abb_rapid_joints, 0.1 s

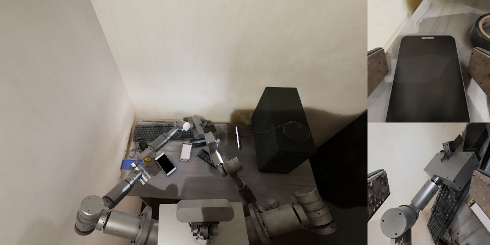R joints 116 -117 -109 -117 -27 79 107, 461 -76 228, 89 13 -45, -41 -22 -88, 77. L joints 23 114 -71 -33 -60 42 46, 631 -124 18, 23 -75 -62, -96 -29 -1, 78. Camera -84 43 1230, 54 1 -84, -2 -100 -3
T_ROB_R: MoveAbsJ [116.4,-116.6,-109.1,-116.6,-26.7,78.9,106.6], vmax, fine, tool0;
T_ROB_R: g_MoveTo 77.3;
T_ROB_L: MoveAbsJ [23.3,113.8,-70.6,-33.4,-60.2,41.8,45.5], vmax, fine, tool0;
T_ROB_L: g_MoveTo 77.9;

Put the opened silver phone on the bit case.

T_ROB_R: g_MoveTo 78.0;
T_ROB_L: MoveAbsJ [23.5,113.4,-70.4,-34.3,-59.7,42.4,44.8], vmax, fine, tool0;
T_ROB_L: g_MoveTo 78.0;
